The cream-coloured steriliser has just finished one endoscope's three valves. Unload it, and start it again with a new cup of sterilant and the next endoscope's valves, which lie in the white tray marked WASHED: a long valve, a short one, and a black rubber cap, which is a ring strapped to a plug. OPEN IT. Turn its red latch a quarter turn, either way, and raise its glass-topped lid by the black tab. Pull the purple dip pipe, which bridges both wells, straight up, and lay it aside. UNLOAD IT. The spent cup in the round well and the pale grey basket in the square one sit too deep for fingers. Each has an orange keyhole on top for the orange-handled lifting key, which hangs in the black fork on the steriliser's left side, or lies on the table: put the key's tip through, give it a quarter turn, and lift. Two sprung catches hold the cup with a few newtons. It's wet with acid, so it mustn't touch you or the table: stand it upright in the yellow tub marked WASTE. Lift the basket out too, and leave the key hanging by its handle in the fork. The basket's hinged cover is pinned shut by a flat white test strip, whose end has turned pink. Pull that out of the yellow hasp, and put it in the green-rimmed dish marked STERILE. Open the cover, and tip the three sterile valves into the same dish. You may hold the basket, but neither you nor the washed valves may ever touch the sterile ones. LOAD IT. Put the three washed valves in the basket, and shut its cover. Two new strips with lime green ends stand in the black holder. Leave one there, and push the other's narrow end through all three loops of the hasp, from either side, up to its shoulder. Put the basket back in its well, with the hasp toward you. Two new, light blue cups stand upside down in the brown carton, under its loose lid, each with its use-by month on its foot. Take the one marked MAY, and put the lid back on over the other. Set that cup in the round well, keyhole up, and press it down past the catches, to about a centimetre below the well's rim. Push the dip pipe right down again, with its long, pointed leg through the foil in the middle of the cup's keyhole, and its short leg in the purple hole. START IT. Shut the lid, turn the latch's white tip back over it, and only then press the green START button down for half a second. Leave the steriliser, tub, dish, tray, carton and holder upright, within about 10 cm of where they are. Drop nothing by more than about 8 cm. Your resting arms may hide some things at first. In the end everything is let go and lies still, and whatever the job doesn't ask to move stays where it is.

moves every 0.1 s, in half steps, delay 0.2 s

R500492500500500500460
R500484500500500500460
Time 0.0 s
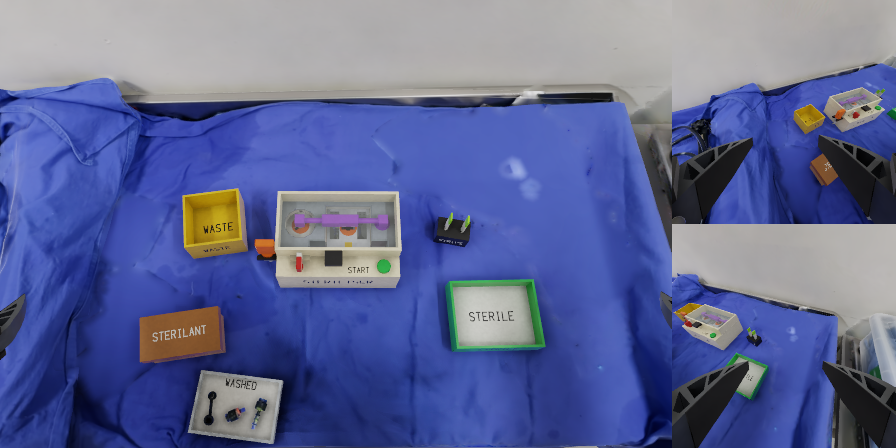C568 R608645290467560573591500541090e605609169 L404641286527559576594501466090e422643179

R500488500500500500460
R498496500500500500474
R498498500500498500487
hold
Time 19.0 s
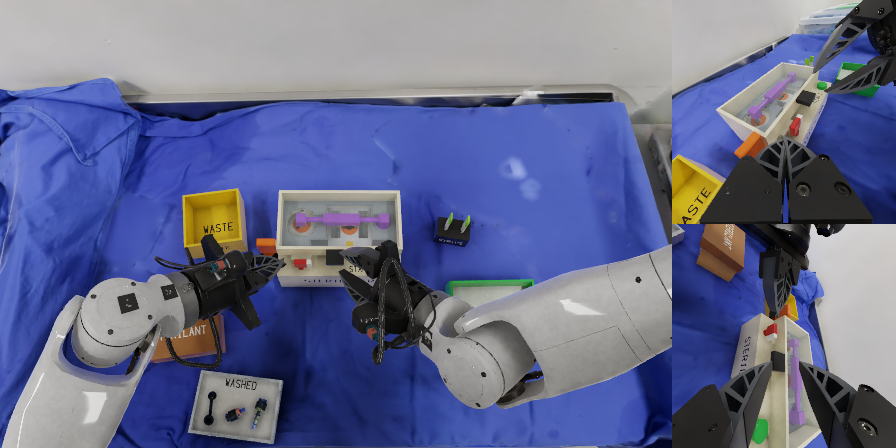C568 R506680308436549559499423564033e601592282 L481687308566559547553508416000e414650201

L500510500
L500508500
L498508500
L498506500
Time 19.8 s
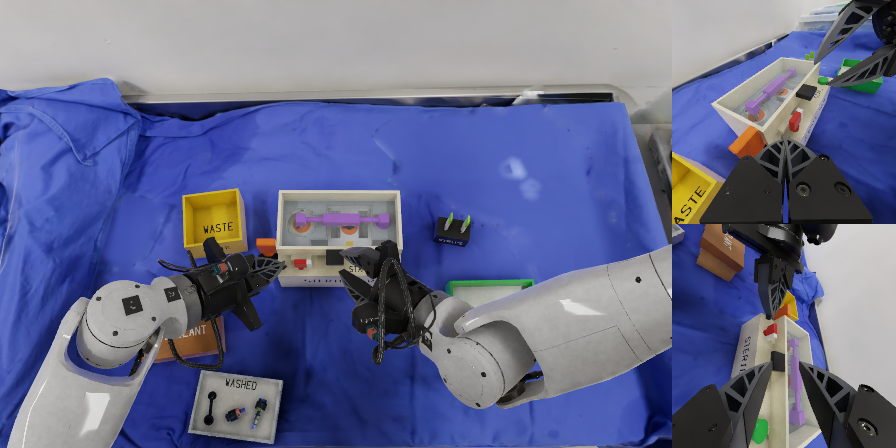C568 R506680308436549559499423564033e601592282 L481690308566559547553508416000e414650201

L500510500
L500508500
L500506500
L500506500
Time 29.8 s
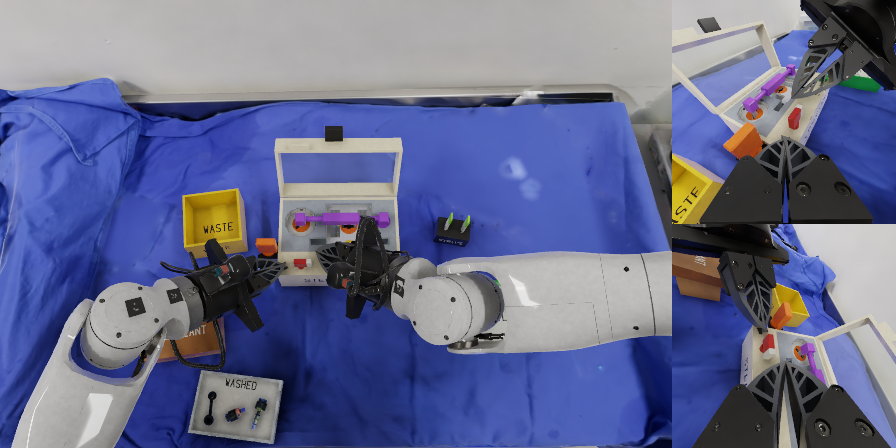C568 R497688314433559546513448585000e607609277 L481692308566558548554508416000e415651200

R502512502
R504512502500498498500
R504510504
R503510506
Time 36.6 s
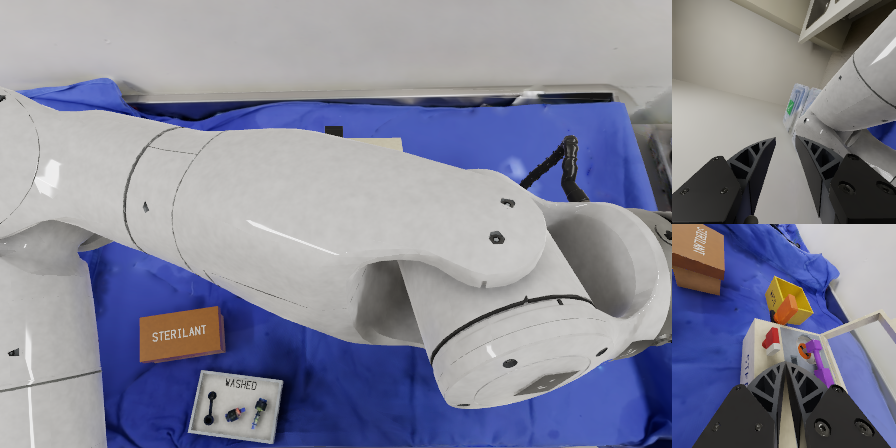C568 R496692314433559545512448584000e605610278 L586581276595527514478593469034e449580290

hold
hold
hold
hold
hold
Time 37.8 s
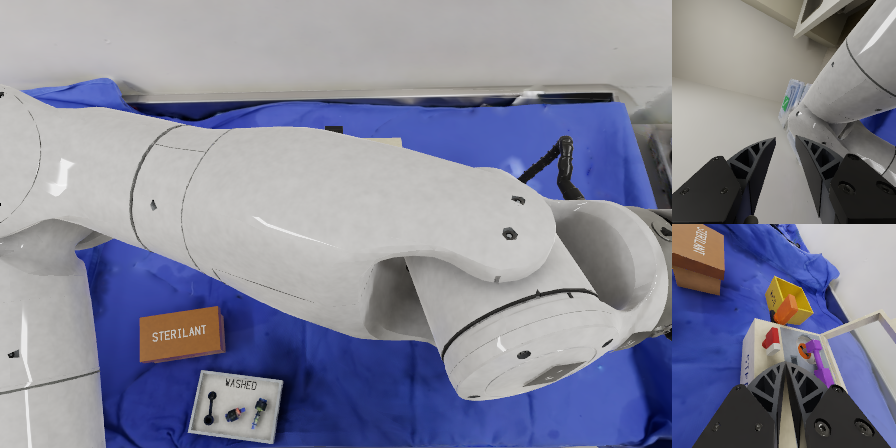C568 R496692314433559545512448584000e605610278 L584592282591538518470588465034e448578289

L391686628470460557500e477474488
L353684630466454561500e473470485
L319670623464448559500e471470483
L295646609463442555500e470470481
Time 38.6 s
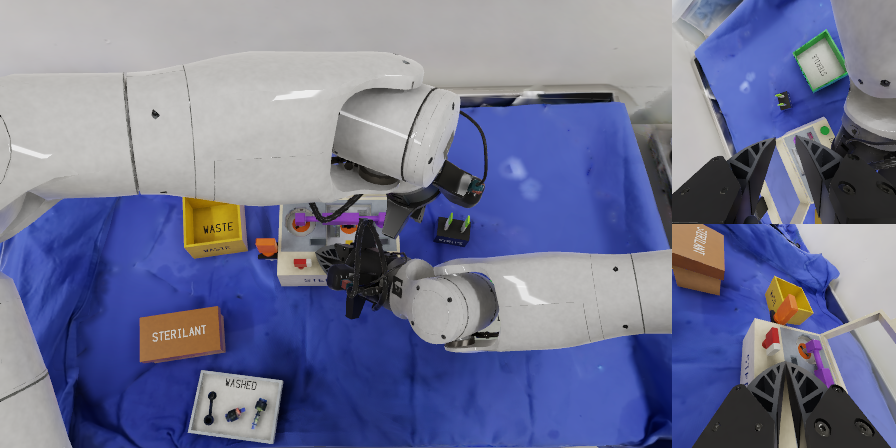C568 R496692314433559545512448584000e605610278 L520656323519597517469522407034e438568284

L358524516476454520500e479482484
L397512506483466512500e485488489
L439504504491480507500e489492491
L476500500496492502500e494496495
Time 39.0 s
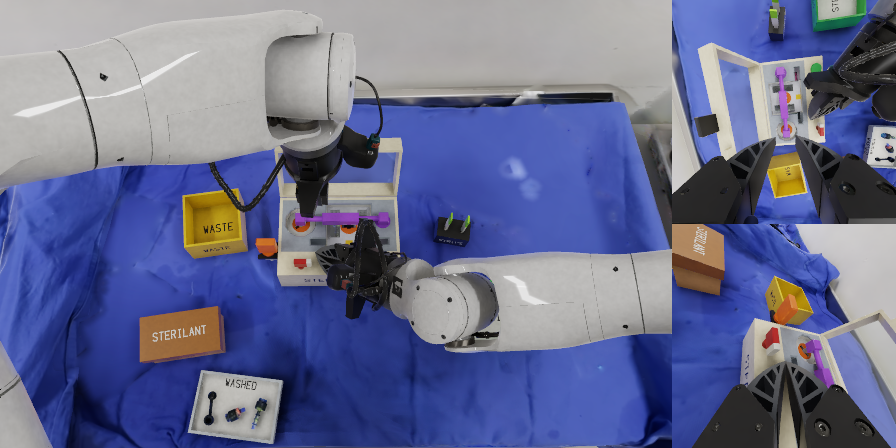C568 R496692314433559545512448584000e605610278 L490663327501600502498502400034e434565281

L496500498
hold
hold
hold
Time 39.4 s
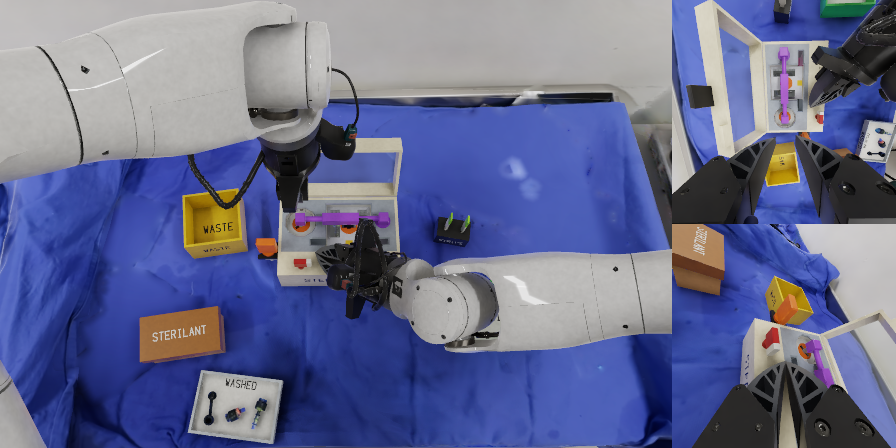C568 R496692314433559545512448584000e605610278 L487663327500600501502501400034e433564280

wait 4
L500512500
L500524500
L500522498
L500522498e516496504
L500528500e518496504
L496528502
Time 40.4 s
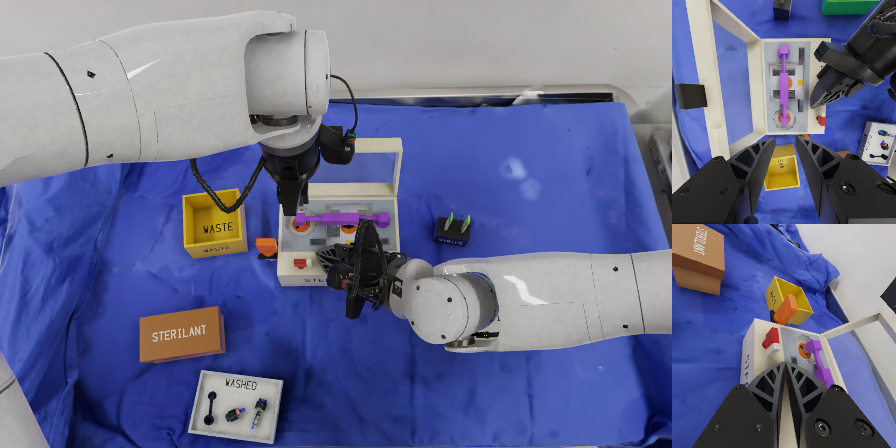C568 R496692314433559545512448584000e605610278 L488667327501600500502500400034e434566281

L500530500
L502532498
L500524498
L500524498500500500495e516498506
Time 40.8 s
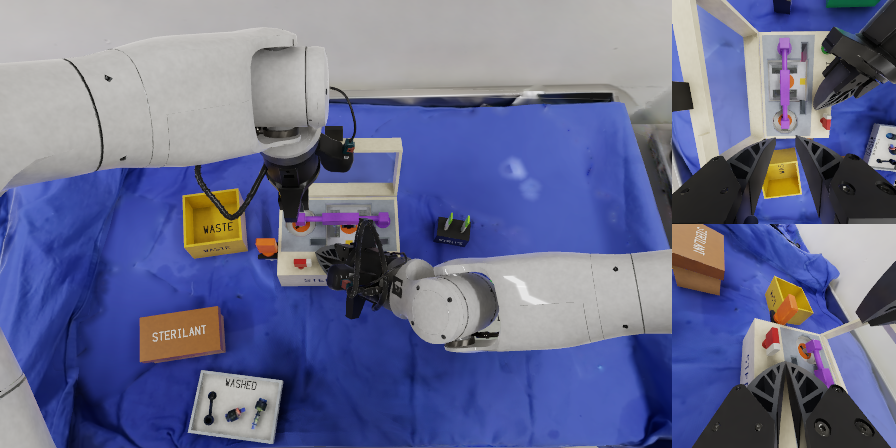C568 R496692314433559545512448584000e605610278 L487673328500600501502501400034e436566282

L500528500500500500495e520498506
L498528502
L500530502
L500532498
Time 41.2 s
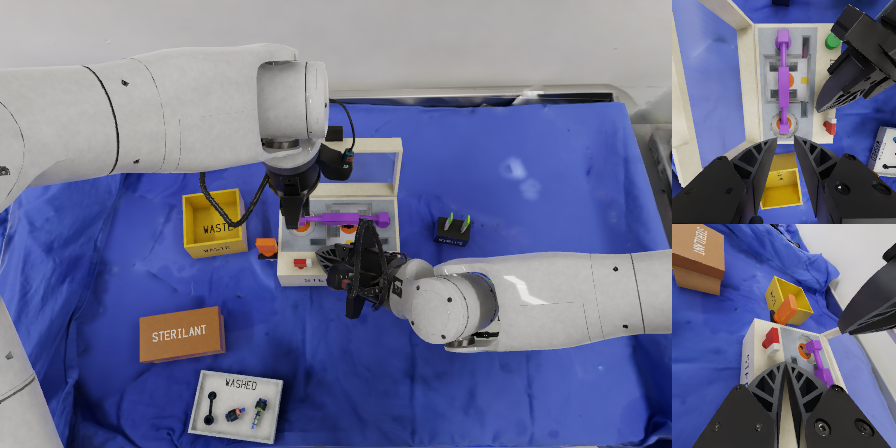C568 R496692314433559545512448584000e605610278 L487678328500600500502500400030e438568283

L500532496
L502522498
L502522498
L502528500e515506508
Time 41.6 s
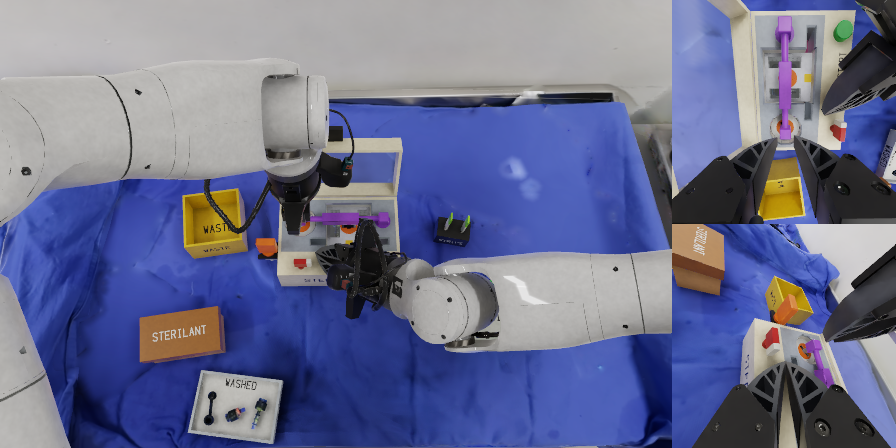C568 R496692314433559545512448584000e605610278 L487683327500600500502500400030e439571285

L500532498e517508508
L498524500
L500522498
L500524498
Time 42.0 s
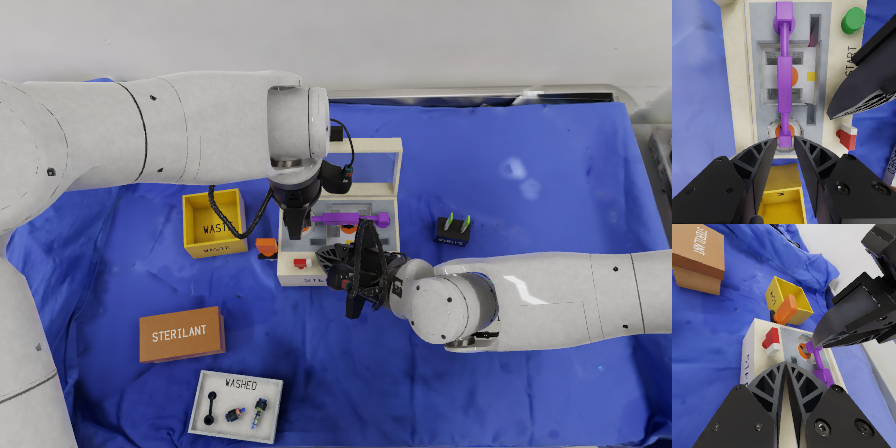C568 R496692314433559545512448584000e605610278 L487688327500600500502500400030e440573286

L500520498
L502514500
L502506500502502500470
L500502500502502500470
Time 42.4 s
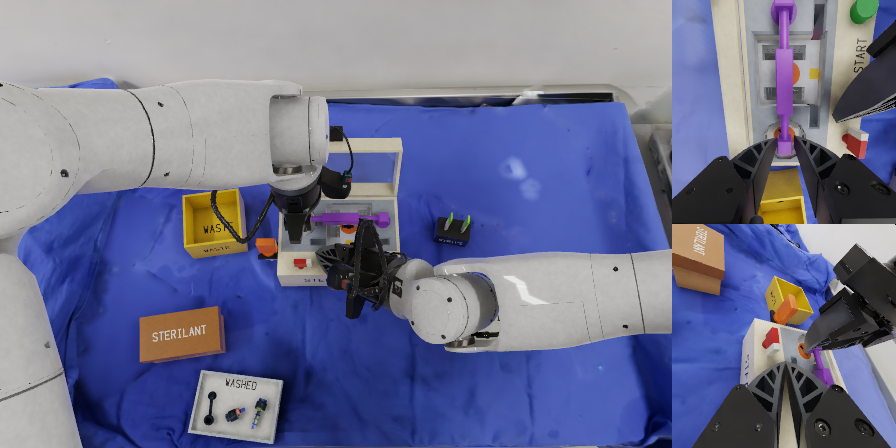C568 R496692314433559545512448584000e605610278 L487692327500600500502500400030e441575287

L500500498500500500485
L500500498500500500486
L500500498500500502486
L500500498500500500486
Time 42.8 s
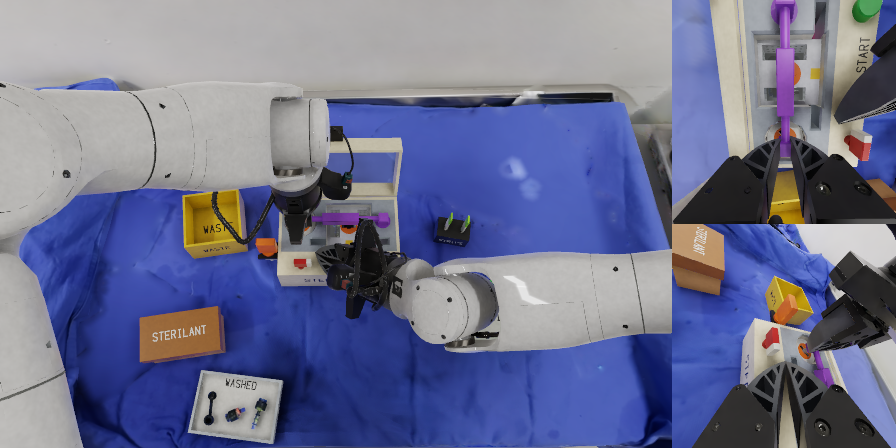C568 R496692314433559545512448584000e605610278 L487692327500600501502501400016e441575287

L502490500
L502478500
L502460500
L502448500
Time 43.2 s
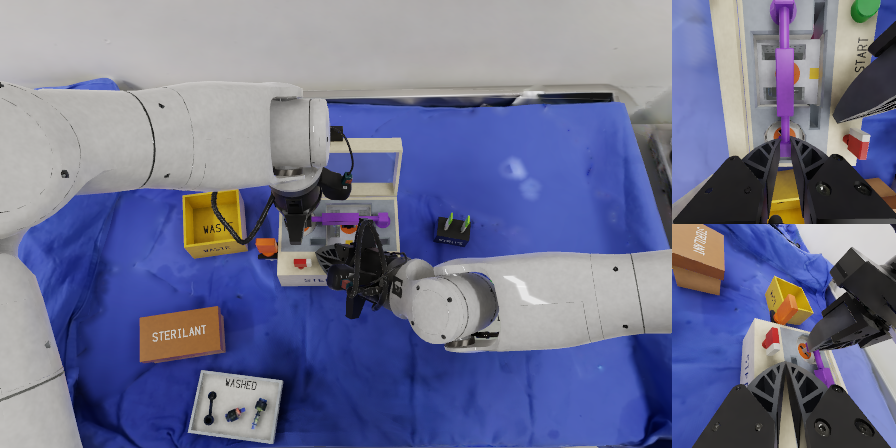C568 R496692314433559545512448584000e605610278 L487690327500600501502501400016e441573286

L500442502
L502442502e506456482
L502452502e508464485
L500464504
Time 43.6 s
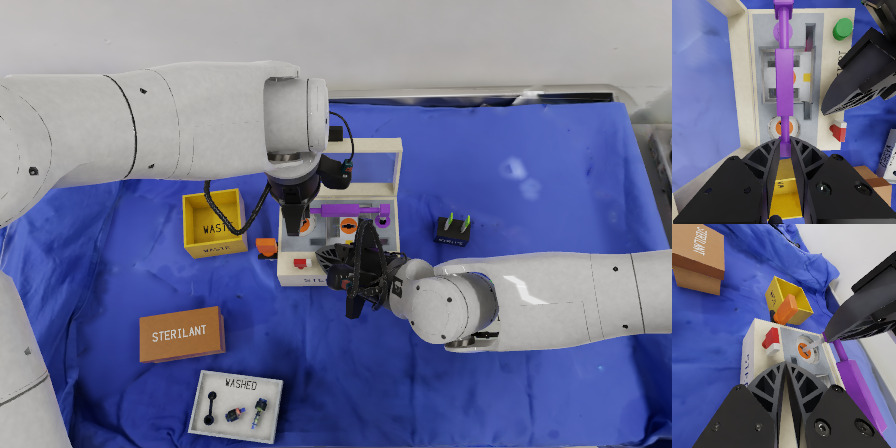C568 R496692314433559545511448584000e605610278 L487680327501600500502500400016e440568284

L500482502
L500492502
hold
hold
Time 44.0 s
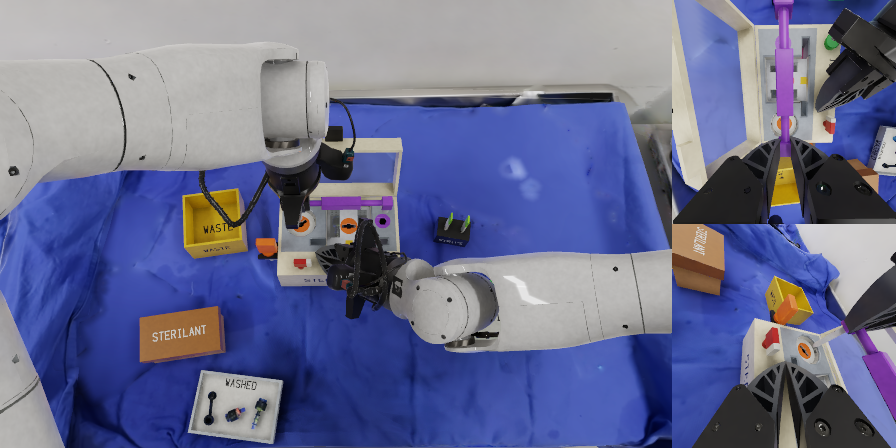C568 R496692314433559545511448584000e605610278 L487676327500600501502501400016e440564282

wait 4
L482496504e490498497
L435490512502496502490e461494484
L376486518504490504490e423494466
L336486508504486502490e395496448
L320490487502486500490e380502430
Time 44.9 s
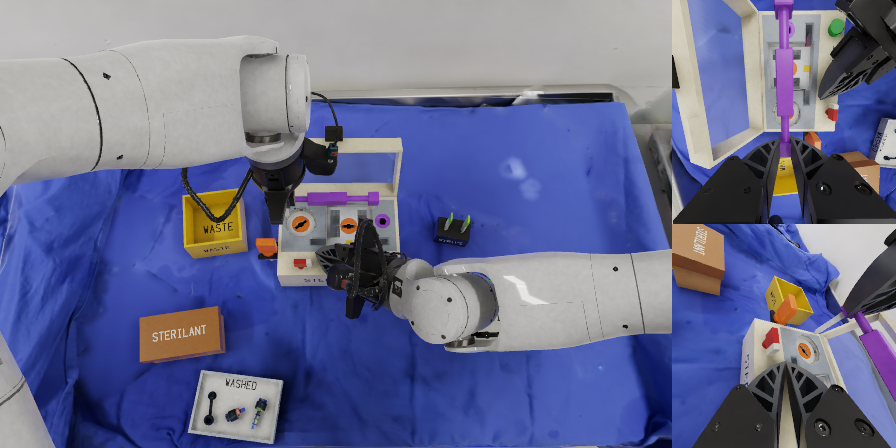C568 R496692314433559545511448584000e605610278 L475674329499600502504502400016e432563278

L331498466498486500490e383512420
L360508452498488498490e399522422
L398514452499492494490e422522432
L443512464496494496490e452518455
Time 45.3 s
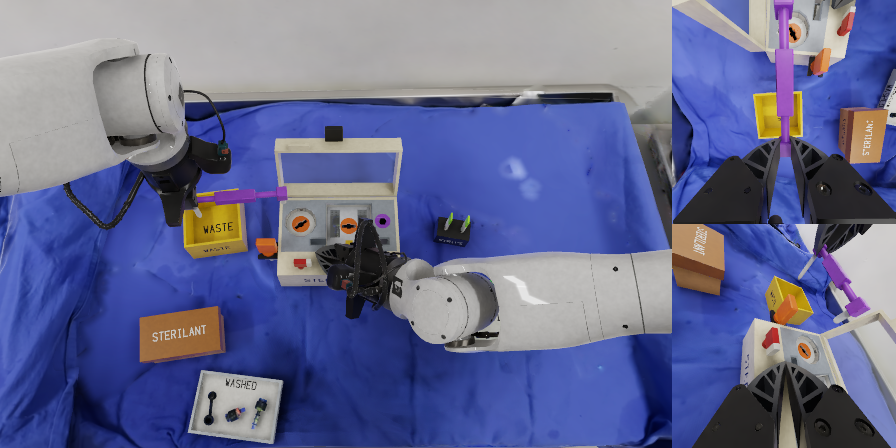C568 R496692314433559545511448584000e605610278 L439674323498600501513502401016e411565265

L477504486e482508482
hold
hold
hold
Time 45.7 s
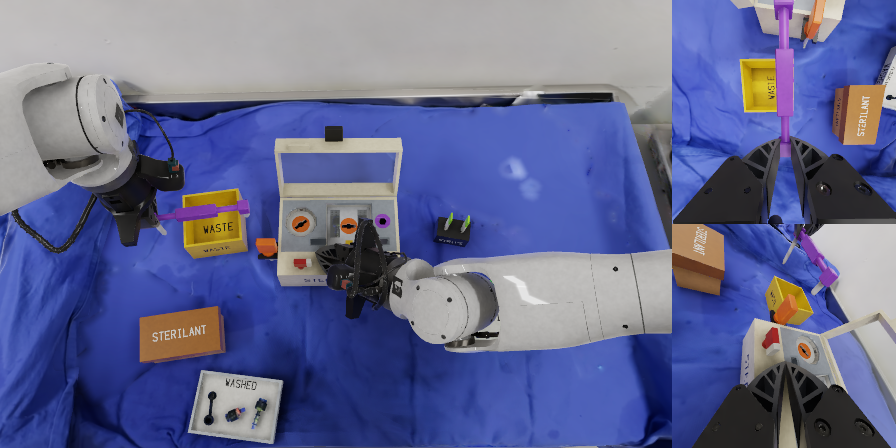C568 R496692314433559545511448584000e605610278 L434675320500600500516500401016e404567259

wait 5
L500512500
L500524500
L500526498
L502526500502500498490
L504528502
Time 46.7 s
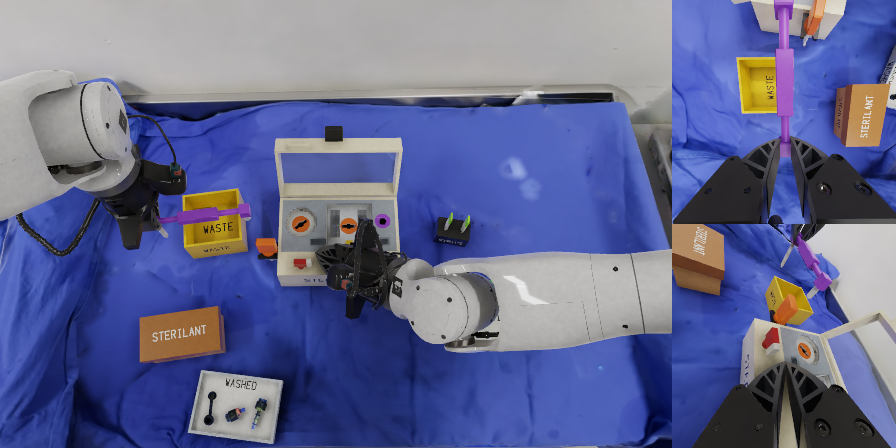C568 R496692314433559545511448584000e605610278 L433678319499600500515500401016e404569260

L502530496
L502530498
L502530500
L502524500
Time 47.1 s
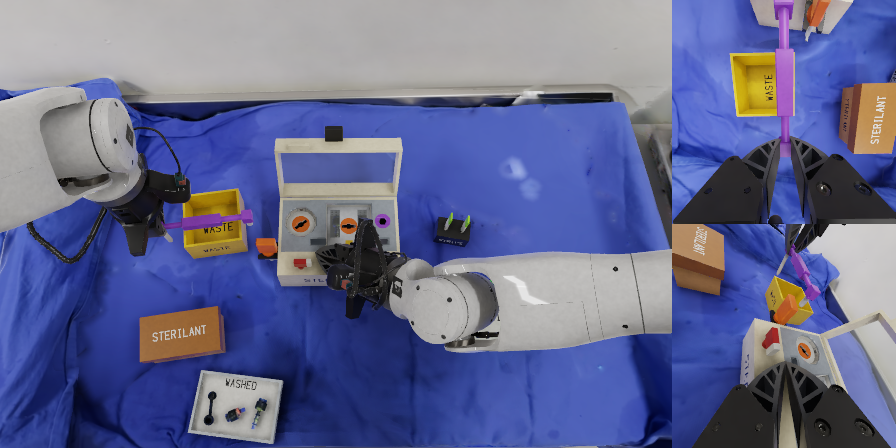C568 R496692314433559545511448584000e605610278 L434684319500600501515501401016e404571261

L502524500
L502526502
L502530498
L502522498
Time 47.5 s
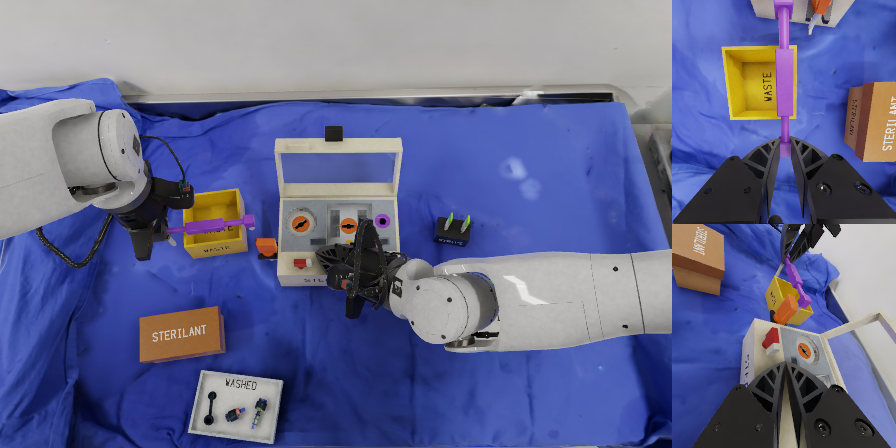C568 R496692314433559545511448584000e605610278 L433689320500600501515501401016e404574263

L502522500
L502524502
L502520500
L504512500
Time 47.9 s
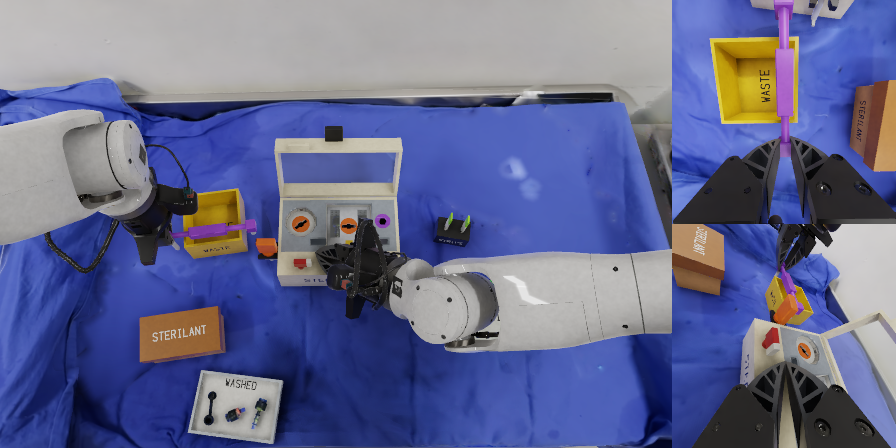C568 R496692314433559545511448584000e605610278 L433694319500600501515501401016e405576265

L504504502500498500514
L502502502500498500513
L500500502500500500511
hold
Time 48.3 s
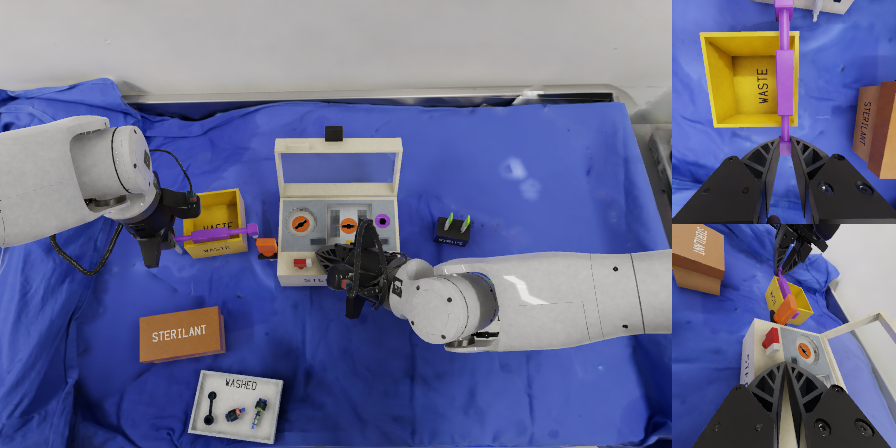C568 R496692314433559545511448584000e605610278 L434695319500600501516501401026e405577266

hold
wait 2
L500492500
L500482500
L500464502
